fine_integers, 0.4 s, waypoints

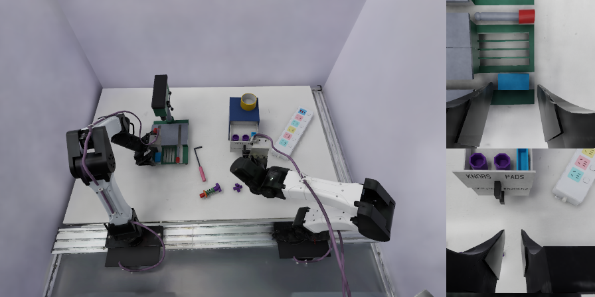R 229 -132 145, 86 -5 -50, -5 -100 1, 24. L 323 263 41, -2 -70 -71, -100 1 2, 66. Camera -184 -2 954, 51 -2 -86, -3 -100 1
22923,-13195,14514,26904,-671,15536,2389,32279,26315,4112,17605,-17584,7042,6573

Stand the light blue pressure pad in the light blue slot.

22906,-13224,14496,26902,-666,15527,2374,32400,26107,4297,17730,-17552,7293,6566
